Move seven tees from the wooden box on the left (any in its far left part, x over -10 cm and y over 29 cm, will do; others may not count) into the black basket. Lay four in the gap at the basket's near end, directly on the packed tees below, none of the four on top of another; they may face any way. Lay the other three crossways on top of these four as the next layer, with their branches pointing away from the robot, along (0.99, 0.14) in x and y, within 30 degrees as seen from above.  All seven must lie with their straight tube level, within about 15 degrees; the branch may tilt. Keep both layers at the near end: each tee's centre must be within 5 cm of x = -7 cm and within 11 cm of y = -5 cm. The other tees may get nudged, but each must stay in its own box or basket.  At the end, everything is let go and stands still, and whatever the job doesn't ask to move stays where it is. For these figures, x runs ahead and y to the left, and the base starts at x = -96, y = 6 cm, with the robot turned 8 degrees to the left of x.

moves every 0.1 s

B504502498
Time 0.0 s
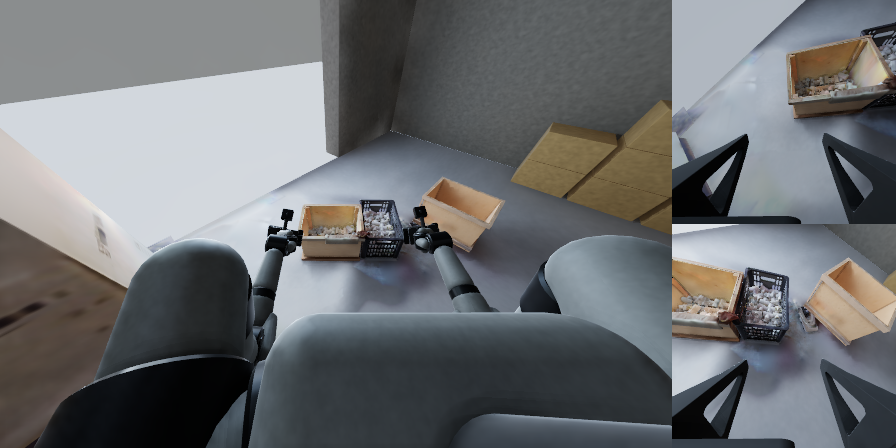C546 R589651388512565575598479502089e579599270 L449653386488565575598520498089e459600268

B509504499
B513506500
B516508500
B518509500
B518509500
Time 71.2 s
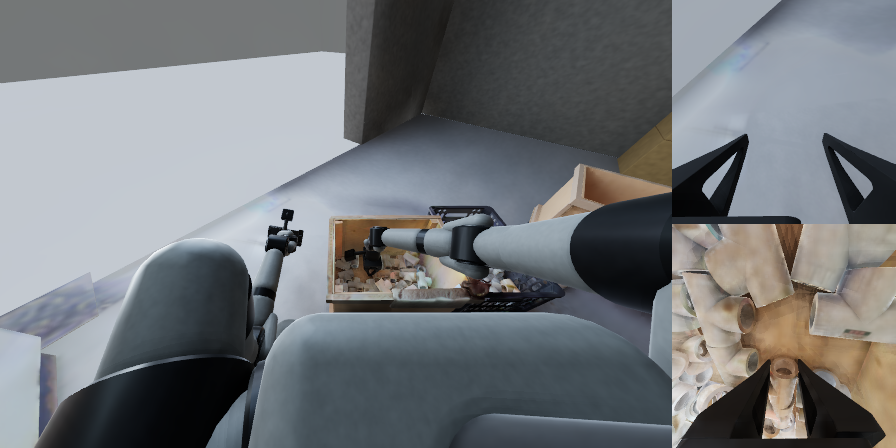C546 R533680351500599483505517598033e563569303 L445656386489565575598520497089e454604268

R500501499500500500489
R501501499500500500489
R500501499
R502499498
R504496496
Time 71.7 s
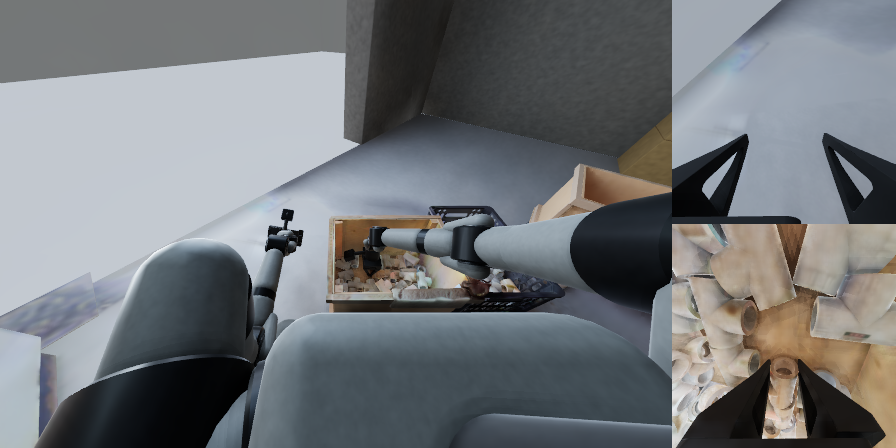C546 R533679350499599483505517598033e564568303 L445656386489565575598520497089e454604268

R505488496
R505480501
R504473504
R503470502
R504482501
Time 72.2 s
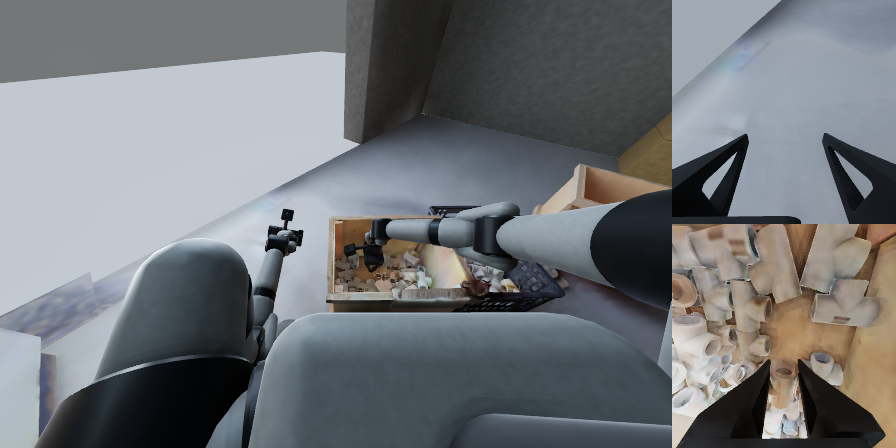C546 R533668350499599484504516599033e571562303 L445656386489565575598520497089e454604268

R505495501
R504502498
R502503497
R502503497
R502503497
R502502497
R502502498
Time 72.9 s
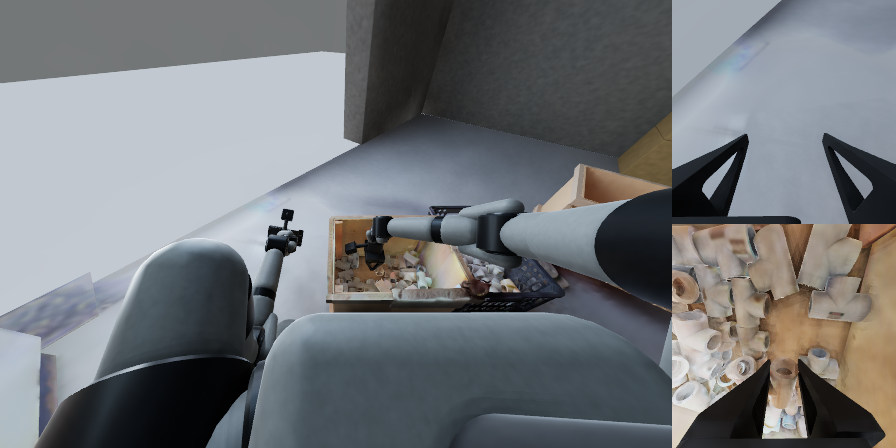C546 R534667350499599484505516599033e572561303 L445656386489565575598520497089e454604268

hold
hold
hold
R502491499499502500490
R505482498499504501490
R511466501501507501490
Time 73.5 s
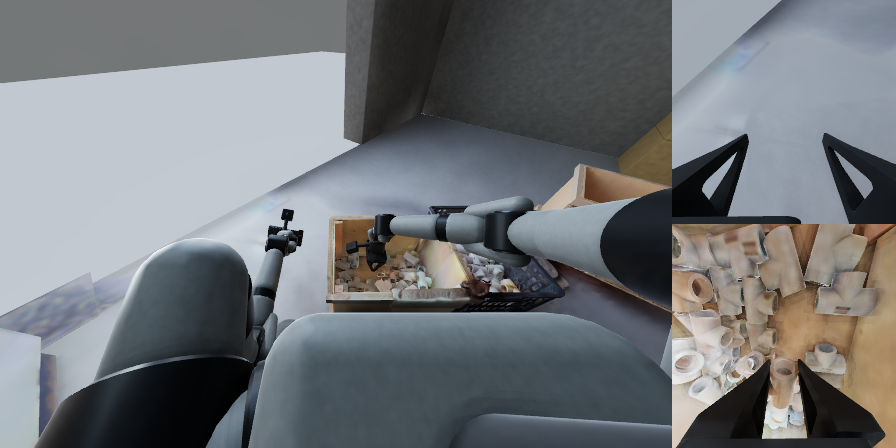C546 R535663347497598481509519598033e576558302 L445656386489565575598520497089e454604268

R517456503502510500490
R523449504502512500490
R526447503502514501490
R530446504503516501490
R533447503503516501490
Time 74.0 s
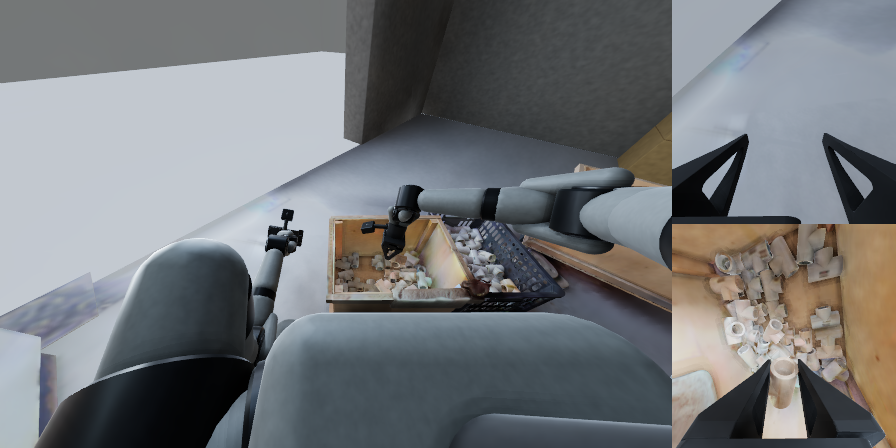C546 R545637345490598481531521593033e591543297 L445656386489565575598520497089e454604268

R537452500502517501490
R541454500502519500490
R544461499502520500490
R544467498502520501490
R546476496502520501490
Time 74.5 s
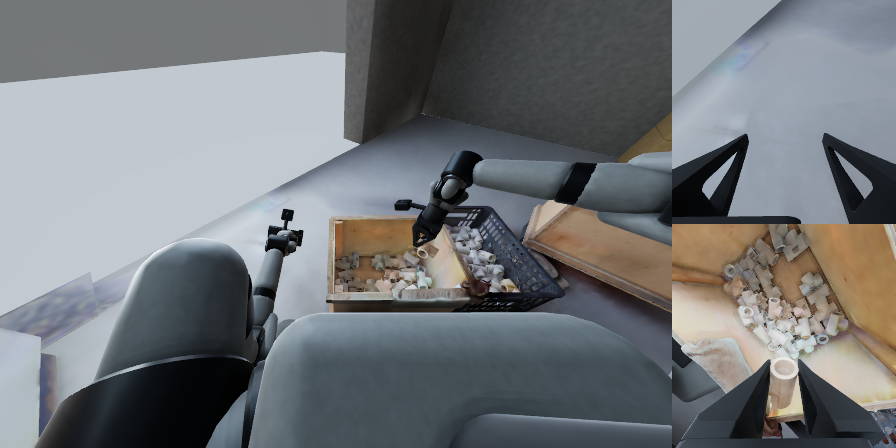C546 R562618342482597485557523579033e604531286 L445656386489565575598520497089e454604268

R548482496501520500490
R549491494500520500490
R550496494501520501490
R552501494501520501490
R553503495501521500490
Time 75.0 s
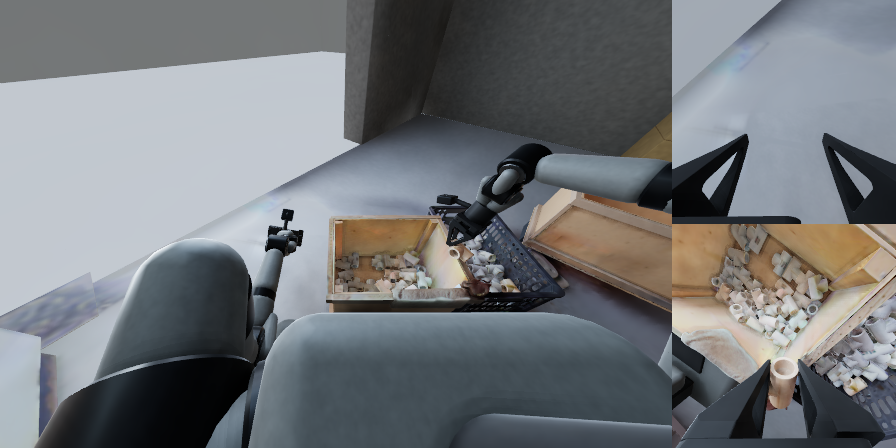C546 R587613338474596492582527551033e613526273 L445656386489565575598520497089e454604268

R550506494501520500490
R548508495501520501490
R546516493501520501490
R544523493501520500490
R525539492500515500490
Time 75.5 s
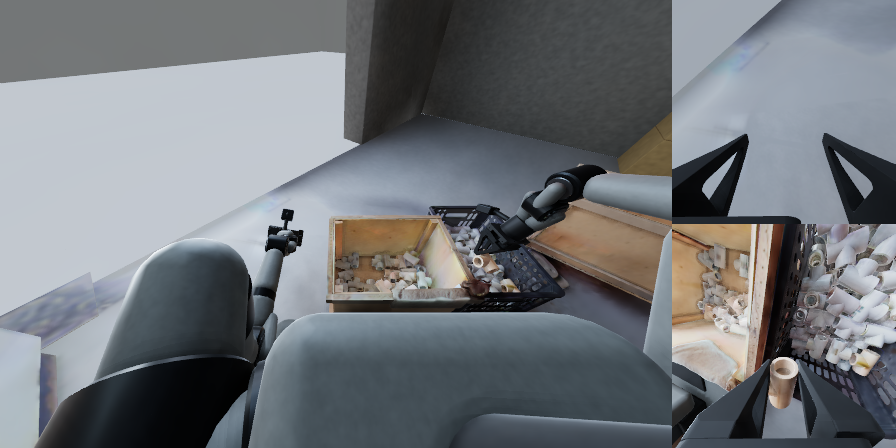C546 R608621333469595502593530520033e616526267 L445656386489565575598520497089e454604268

R510551494500511499490
R496555495500506500490
R489554495500503500490
R493542497
R498531500
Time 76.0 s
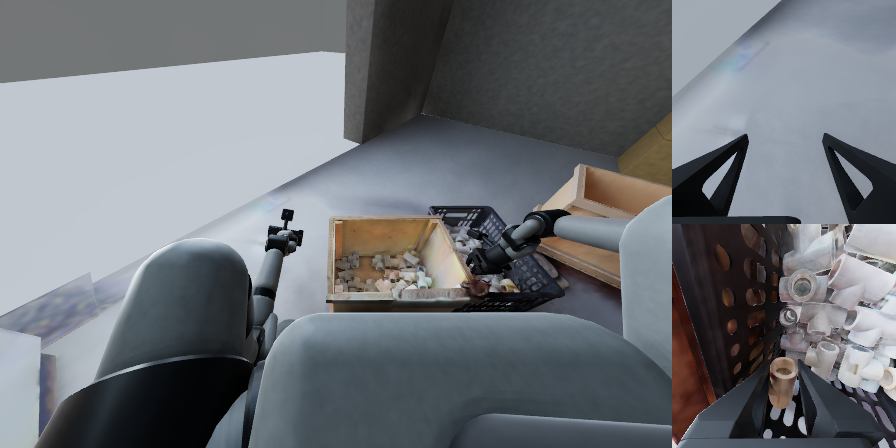C546 R607644329469595503595531510033e616538270 L445656386489565575598520497089e454604268

R501516503
R502506504
R502500505
R502500506
R502500506
R502499506
R503499504
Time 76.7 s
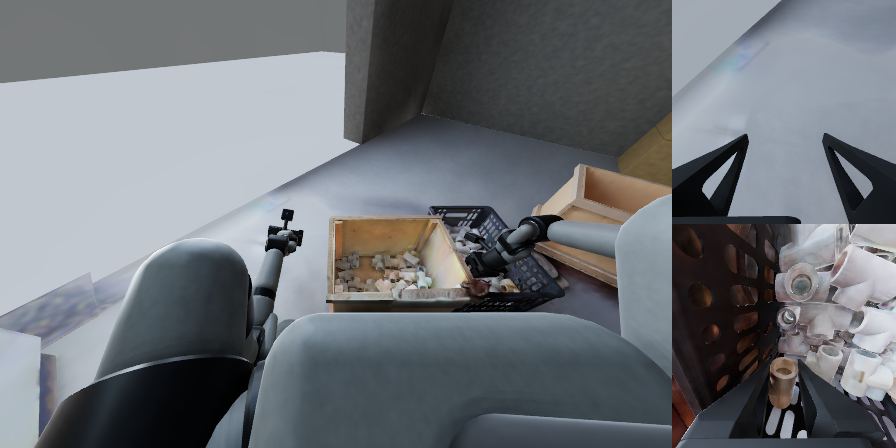C546 R607647329469595503595530511033e615540271 L445656386489565575598520497089e454604268

R502500503
R501501502
hold
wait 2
R501504501500501500490
R501508502
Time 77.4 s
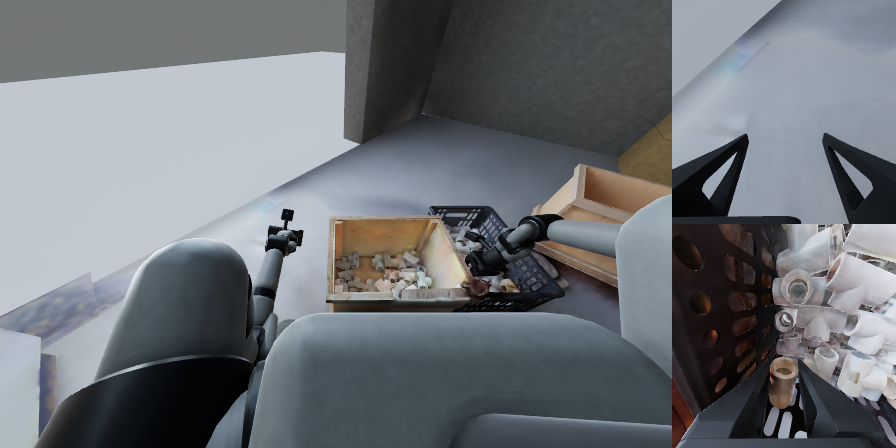C546 R608647331470595505595529510033e615540271 L445656386489565575598520497089e454604268

R500514500
R498519498
R497518496
R497515497
R497513498
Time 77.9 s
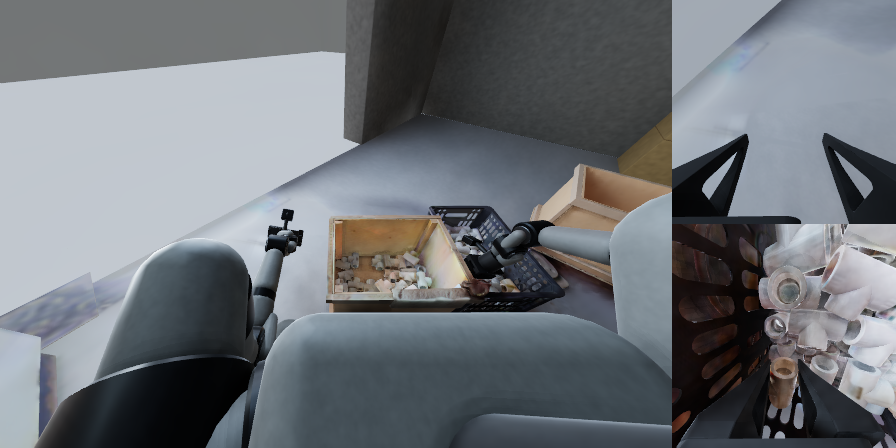C546 R609654331472596505596528510033e614545273 L445656386489565575598520497089e454604268

R497512498
R495511498
R495510498
R496507498
R497504497
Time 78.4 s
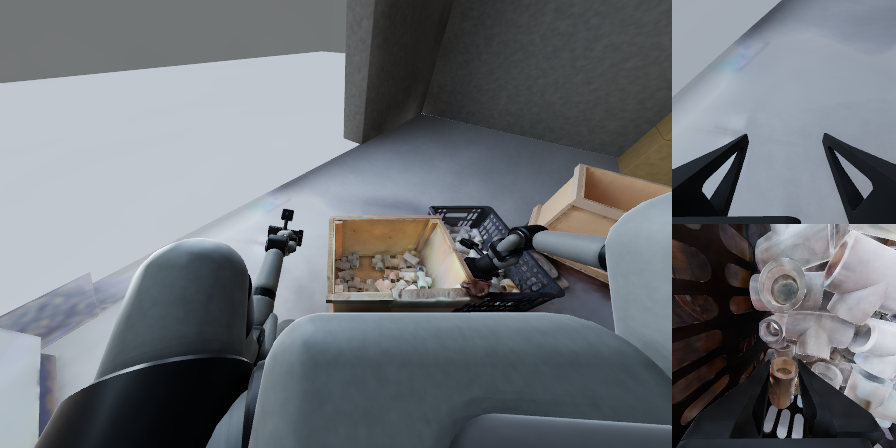C546 R609657331472596505596528510033e613547274 L445656386489565575598520497089e454604268

R497502498500501502515
R497502499500501502515
R497502498499500502511
R497502497
R498502497
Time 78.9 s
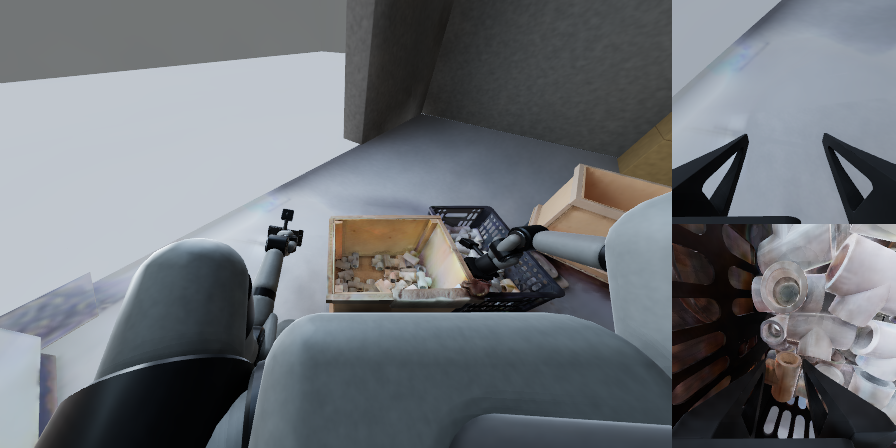C546 R608657332470595506595529510045e613548274 L445656386489565575598520497089e454604268

R499502498
R499502498
hold
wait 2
R503494500
R506487499
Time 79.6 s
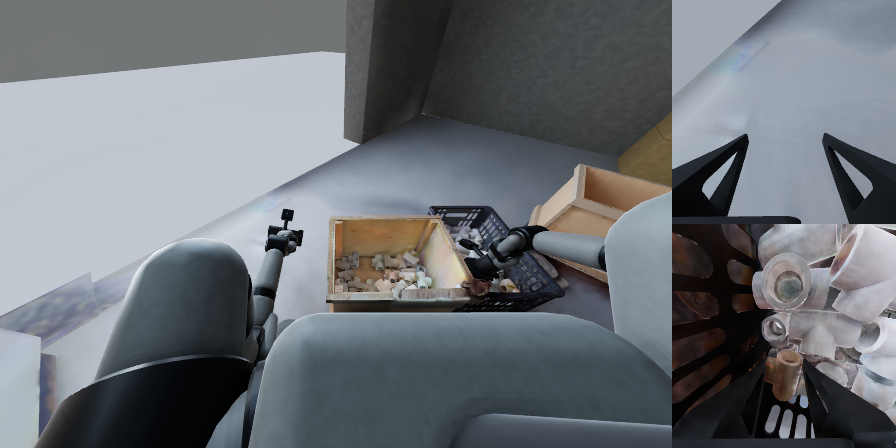C546 R608657331469595504595530510045e614546273 L445656386489565575598520497089e454604268

R508476499
R512467500
R511455502501499499500
R509447503501498498500
R505441507502496498500
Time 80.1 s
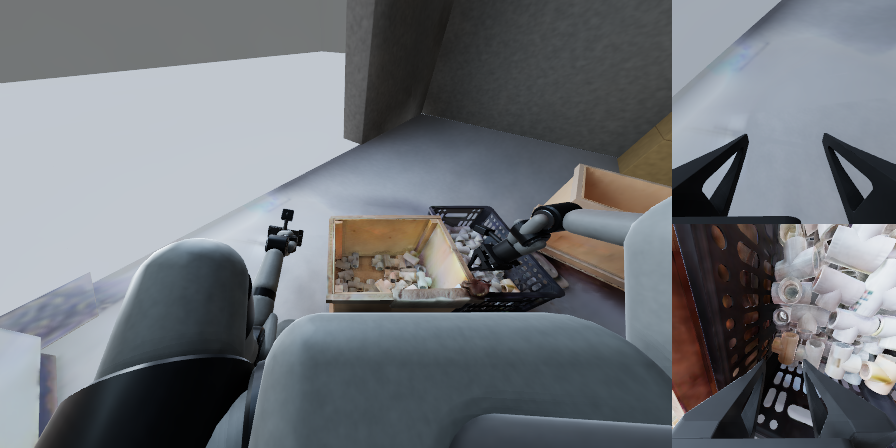C546 R612636332470595504595529513045e616534269 L445656386489565575598520497089e454604268

R502440508503494498500
R487451510504489496500
R475461512505485493500
R463475513505482493500
R461484513505481492500
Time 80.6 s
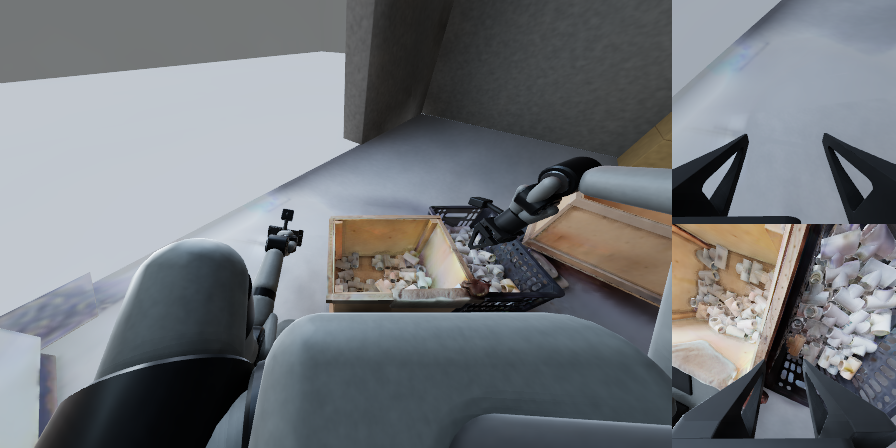C546 R601615338477597505591519536045e615523266 L445656386489565575598520497089e454604268

R459492513506481492500
R457495513506482493500
R457498514506482493500
R457500515506481493500
R455504513505481493500
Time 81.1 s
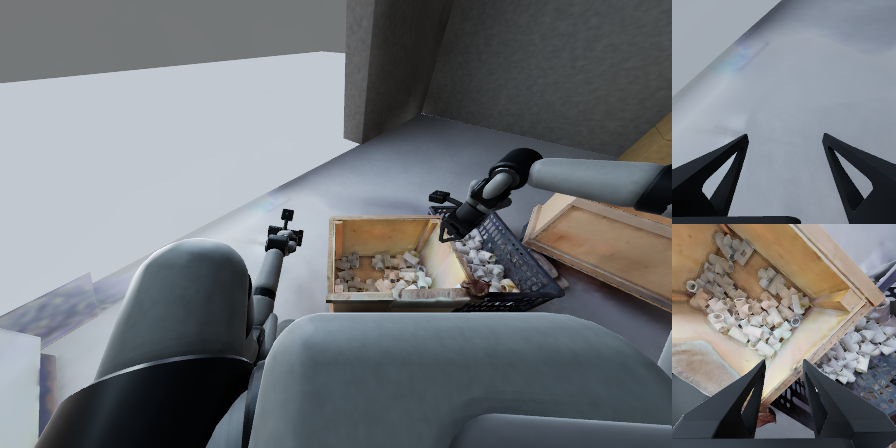C546 R580613344487599508576505565045e612526274 L445656386489565575598520497089e454604268

R455506513505481493500
R456510513506481493500
R457513513506481493500
R458520512506481493500
R459525513506481494500
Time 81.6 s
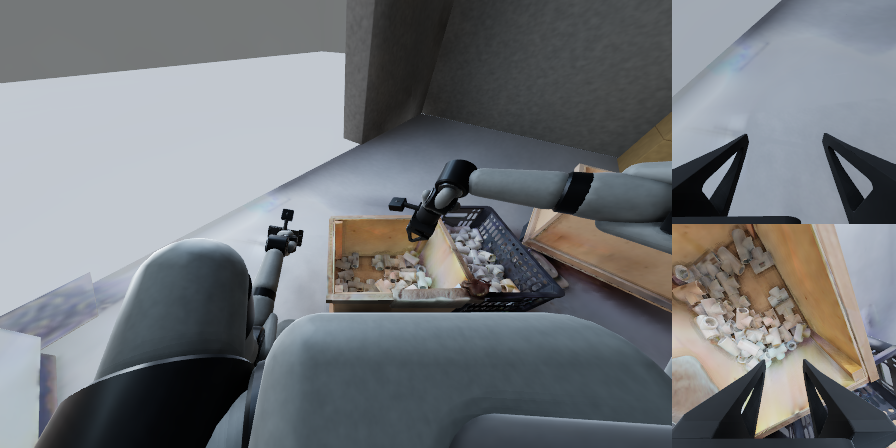C546 R560620351496599515550489586045e604535286 L445656386489565575598520497089e454604268

R463535512505482494500
R464543511504482495500
R468552507503483496500
R473556505503485496500
R478557505503487496500
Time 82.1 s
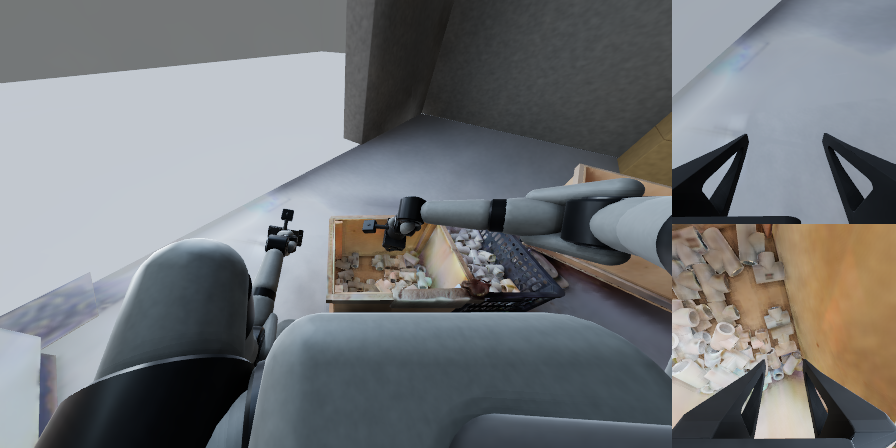C546 R547643358502597523523477595045e592548296 L445656386489565575598520497089e454604268

R477558504503486496500
R477554504502488497500
R478551503501489498500
R482539503501493499500
R485529501
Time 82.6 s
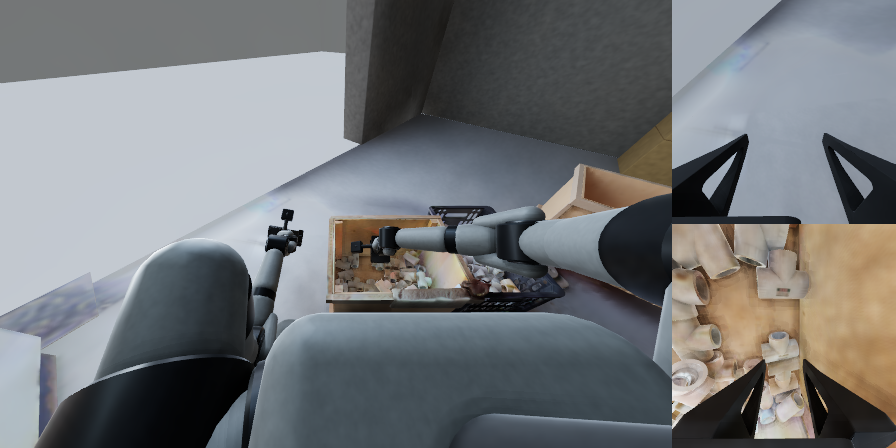C546 R539667361504596527506473596045e579562300 L445656386489565575598520497089e454604268

R489514501
R494504501
R497500501
R498500501
R498500502
R498500502
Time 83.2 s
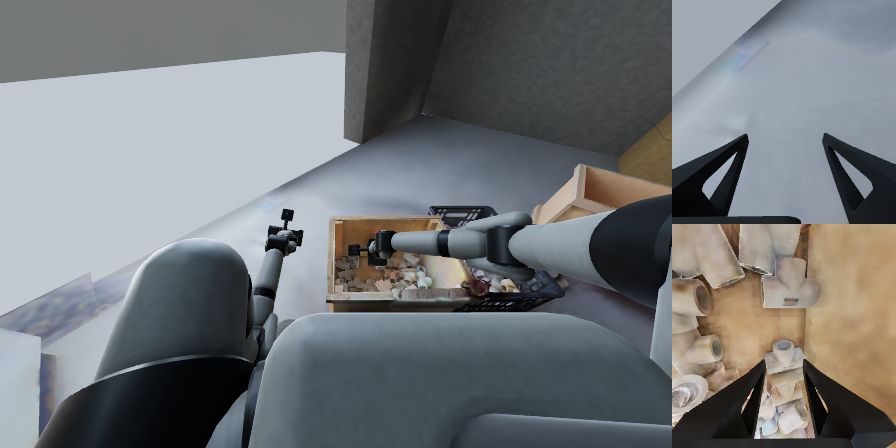C546 R538670361503596526506473596045e577565300 L445656386489565575598520497089e454604268

hold
hold
hold
R496504501
R493507502
R494508501
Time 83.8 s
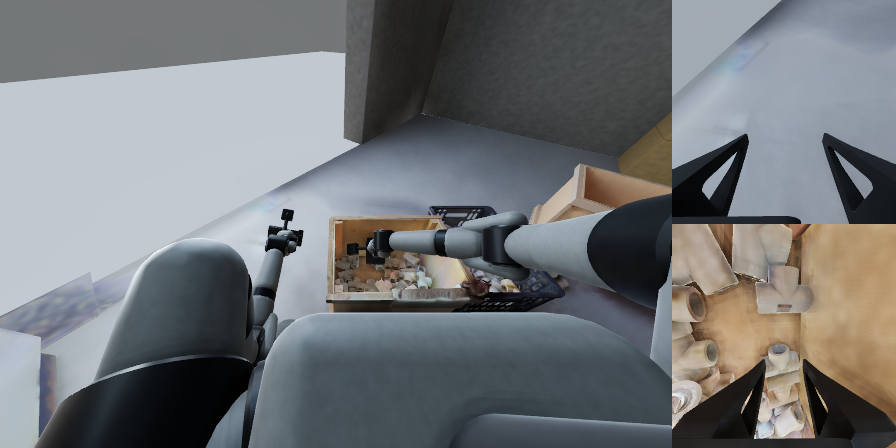C546 R536670362503596528505472596045e575566300 L445656386489565575598520497089e454604268

R498509498
R501513499
R502516502
R500516500
R498513498
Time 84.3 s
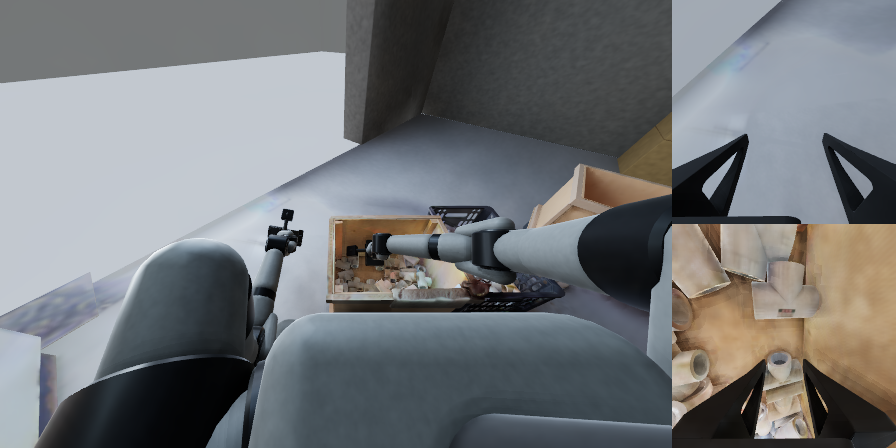C546 R536675363503596528505472596045e572569300 L445656386489565575598520497089e454604268

R498511499
R500512500
R501512500
R500511499
R499507499
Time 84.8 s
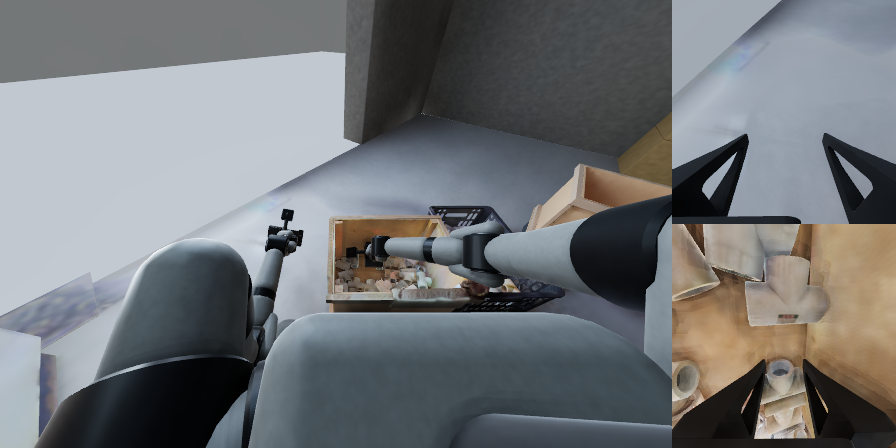C546 R536679364503596528505472596045e569571300 L445656386489565575598520497089e454604268

R499504498
R500503498
R501503498
R501503498499501500475
R501503498499500500475
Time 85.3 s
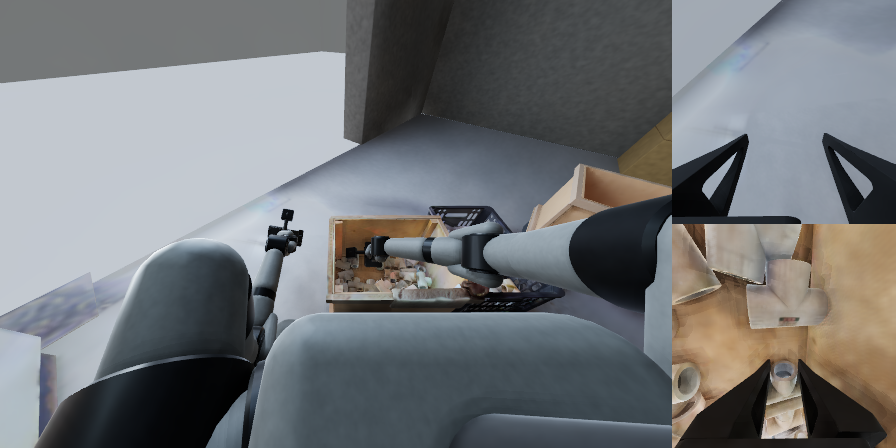C546 R535679364502596527505473596027e568571300 L445656386489565575598520497089e454604268

R501503498499500500487
R501503499
R501502499
R501502499
R502499497
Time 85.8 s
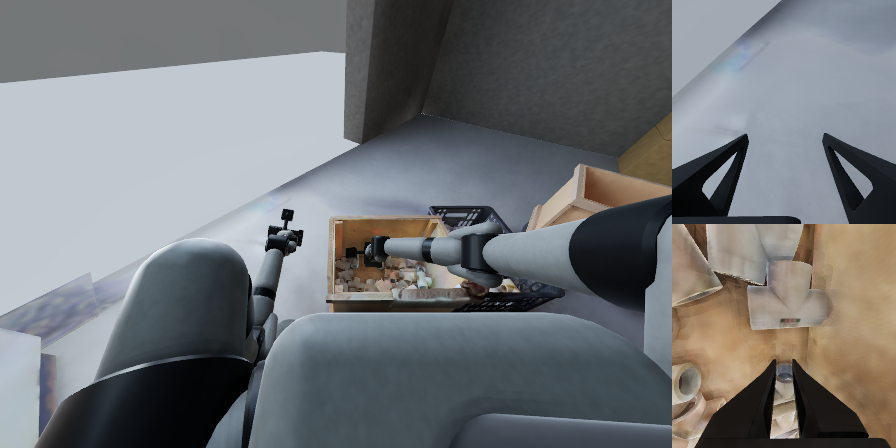C546 R535679364502596527505473596019e569571300 L445656386489565575598520497089e454604268

R502495495
R502487496
R504480500
R504471504
R503468504
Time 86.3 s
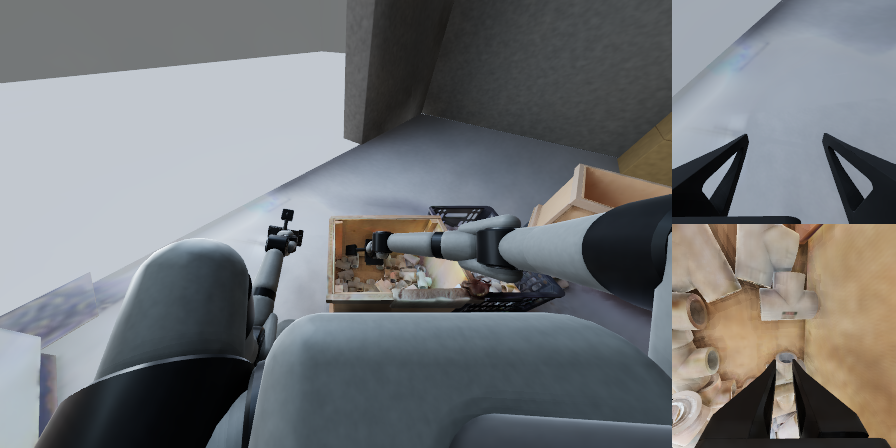C546 R535672362501597526505474596019e574567300 L445656386489565575598520497089e454604268

R503480503
R503494502
R503502498
R502502497
R502502498
R502502498
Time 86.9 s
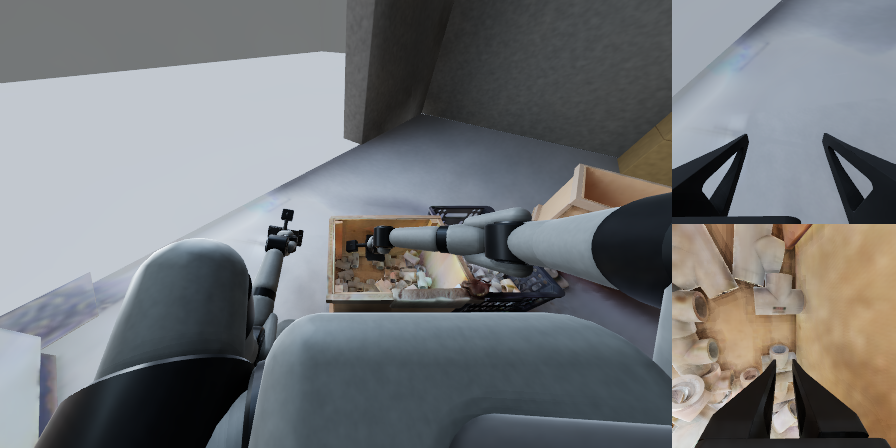C546 R535666363502596527505473596019e576563301 L445656386489565575598520497089e454604268

hold
hold
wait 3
R500501500501500500526
R500501500501500500526
R500501501500500500514
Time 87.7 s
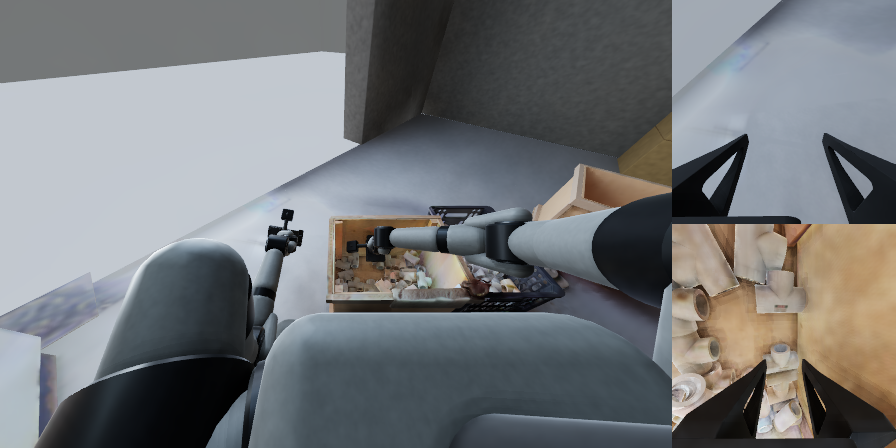C546 R536667363502596527505473596043e576563301 L445656386489565575598520497089e454604268

hold
hold
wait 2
R503498497
R505495494
R507494492
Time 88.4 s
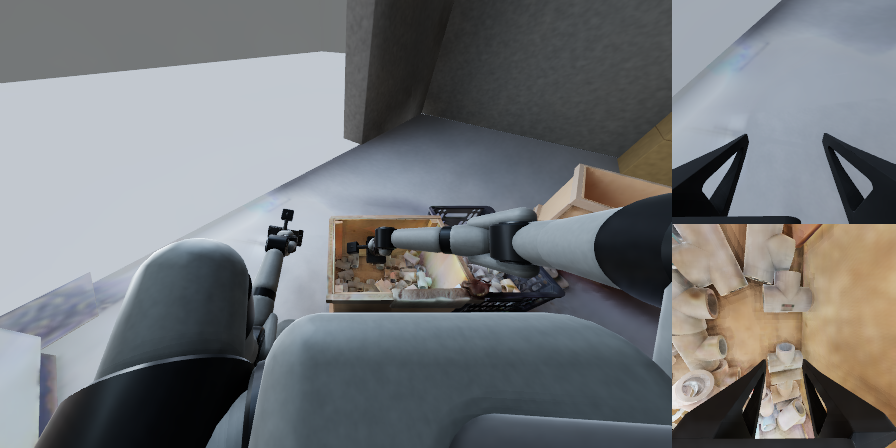C546 R536666361502597525505475597044e577563300 L445656386489565575598520497089e454604268

R509493495502501499500
R505499499
R499505501
R497507503
R493508502
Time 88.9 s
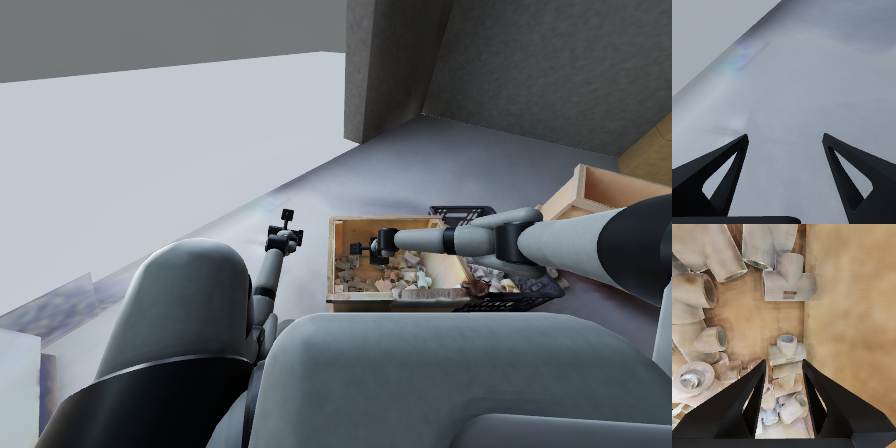C546 R539667359504596526506474596044e579563300 L445656386489565575598520497089e454604268

R492507503
R493506504
R494504504
R495502502
R497501502
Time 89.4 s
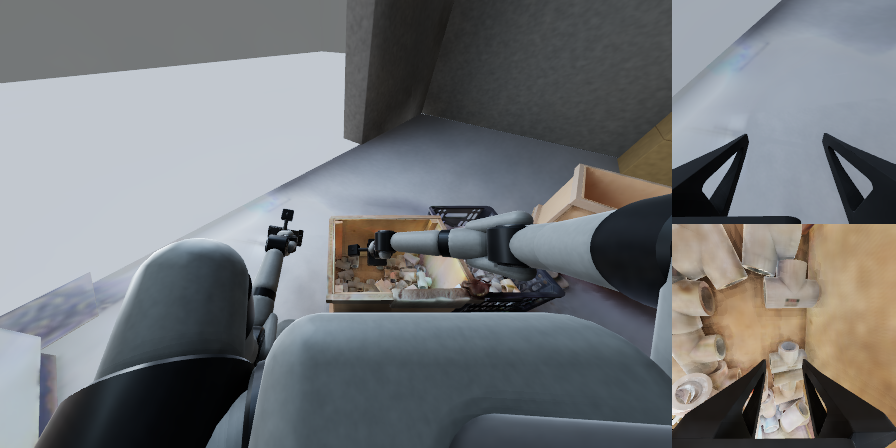C546 R537669360504596526506473596044e577565300 L445656386489565575598520497089e454604268

R497500502
R497500502
R498500502
R498500502
R498500501
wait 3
R500502502502502497500
R501504503504504495500
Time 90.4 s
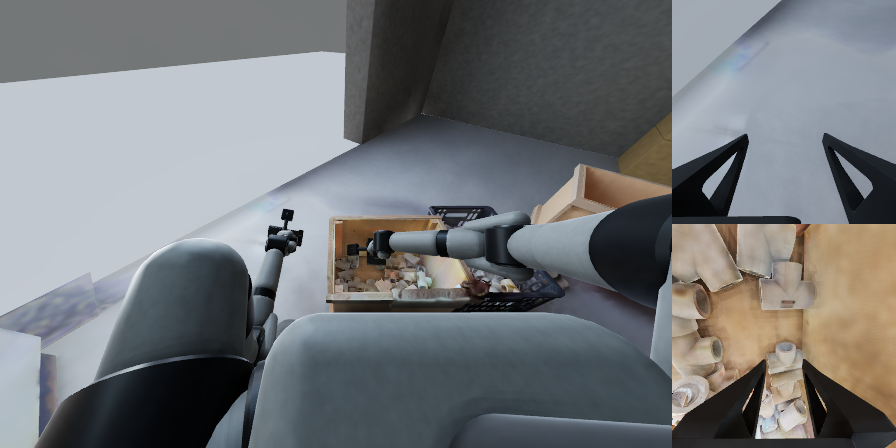C546 R537669361506596529507471595044e576565300 L445656386489565575598520497089e454604268

R500506502505505494500
R501506501505505494500
R501506500503503497500
R501506500
R505510503
